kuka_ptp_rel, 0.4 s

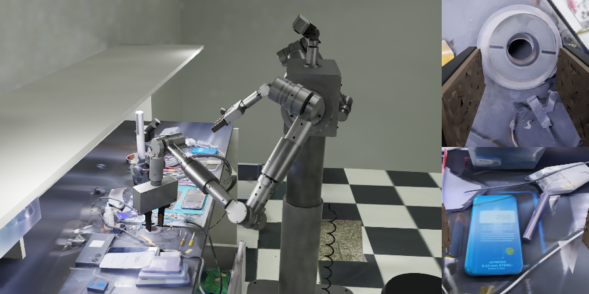R joints 60 -105 -67 -133 32 55 -10, 367 -454 128, 77 -2 -63, -3 -100 0, 78. L joints 63 85 -73 -98 -35 99 -3, 459 346 29, 10 -9 -99, -64 -77 0, 39. Camera 36 1767 843, 13 -93 -34, -99 -14 0

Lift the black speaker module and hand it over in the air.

L: PTP_REL {A1 -0.28, A2 -0.08, A3 -0.26, A4 -0.38, A5 -0.21, A6 0.67, A7 -0.17}
L: GRIP(46.1)
